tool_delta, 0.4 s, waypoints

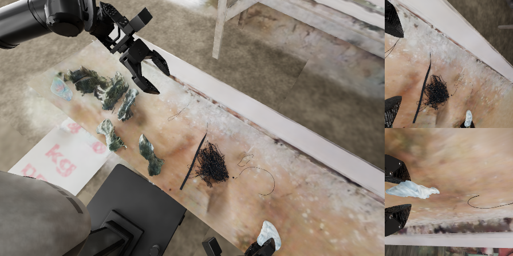R 253 717 -144, 77 45 46, 39 -89 23, 32. L -99 528 362, 61 71 -35, -26 -23 -94, 92. Camera 755, -1 93 36, 100 1 0

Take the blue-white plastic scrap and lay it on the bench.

R500491485500500500501 L500500500500500500501
